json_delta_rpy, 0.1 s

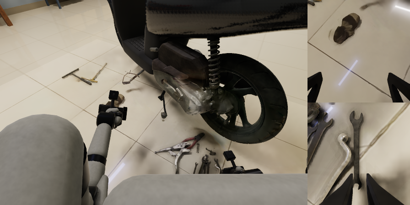R 342 -307 32, 37 6 -93, 16 -99 0, 18. L 597 275 247, 76 11 -64, 0 -98 -18, 89. Base. Camera 63 61 860, 69 1 -72, 0 -100 -1

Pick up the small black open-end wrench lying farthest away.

{"right": {"position": {"x": 0.4, "y": 0.1, "z": -3.2}}}
